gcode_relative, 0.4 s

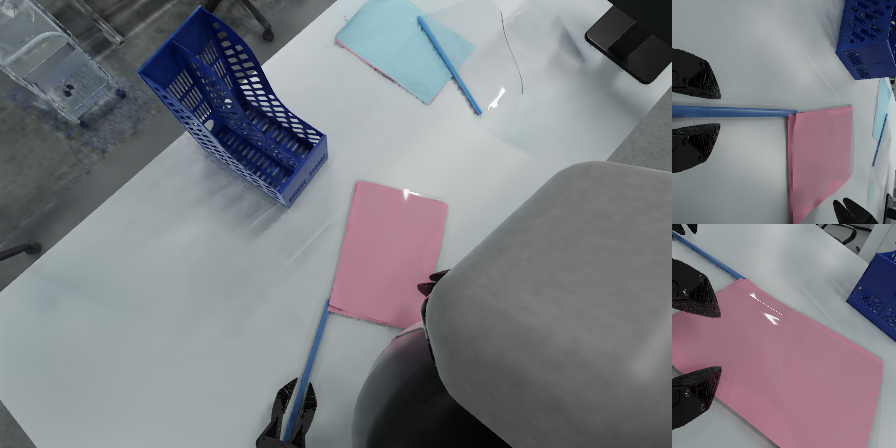R 128 -87 59, 41 62 -67, 10 -76 -64, 50. L 45 240 36, 61 -56 -56, -67 -75 1, 24. Camera 158 112 860, 20 -9 -98, -41 -91 0

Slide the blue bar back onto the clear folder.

T1 G91 G1 X23.0 Y2.5 Z0.0 A-2.7 B-5.1 C6.2 S57.5
T2 G91 G1 X-34.3 Y31.2 Z0.6 A0.1 B0.1 C0.0 S23.6
